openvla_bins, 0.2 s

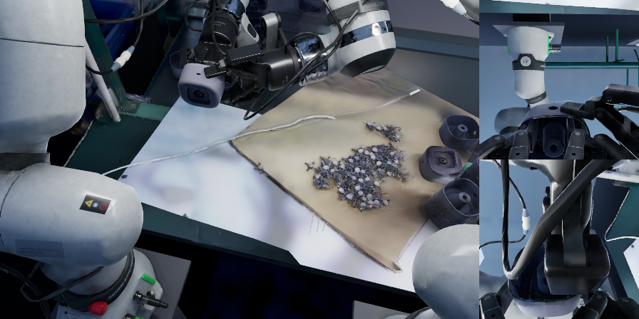R -59 -138 665, -96 28 -9, 4 43 90, 79. L -72 -139 686, -19 88 -43, 98 16 -11, 38. Camera 725, 0 -56 -83

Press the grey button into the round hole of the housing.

128 128 127 128 127 128 110 129 125 123 127 129 130 107
